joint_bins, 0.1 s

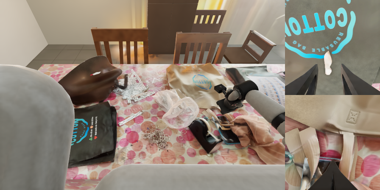R joints -17 41 -17 -88 22 62 -11, 542 -368 60, 34 -10 -93, 27 -94 20, 0. L joints -31 78 -52 -88 -10 -1 -52, 398 463 86, 0 0 -100, -100 -3 0, 34. Torso joints 697. Base. Camera 64 61 657, 70 0 -71, 1 -100 0

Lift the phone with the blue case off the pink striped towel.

128 128 128 128 128 128 128 0 128 128 128 128 128 128 128 102 128 128 128 128
